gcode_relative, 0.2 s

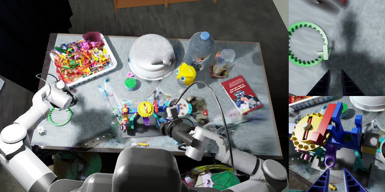R 384 -96 260, 57 49 -66, 44 -86 -26, 25. L 473 402 154, 26 11 -96, 43 -90 2, 20. Camera 39 -12 1326, 40 0 -91, 5 -100 2

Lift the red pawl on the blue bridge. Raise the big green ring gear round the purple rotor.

T1 G91 G1 X-1.5 Y-0.6 Z15.5 A-3.3 B4.2 C-1.7 S23.8
T2 G91 G1 X-0.1 Y12.4 Z-8.4 A0.4 B-0.1 C0.6 S20.8
